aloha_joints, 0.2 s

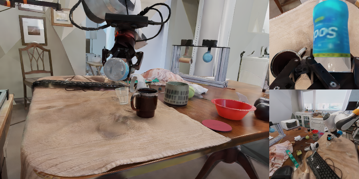R joints 2 14 -2 -129 -36 114 -34, 433 -119 135, -33 -55 -77, -85 52 0, 60. Camera 211 -660 232, 45 86 -23, 89 -45 7
[0.035, 0.238, -0.028, -2.255, -0.634, 1.989, -0.602, 0.67]

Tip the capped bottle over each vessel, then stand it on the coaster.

[0.046, 0.255, -0.018, -2.262, -0.647, 2.006, -0.598, 0.22]
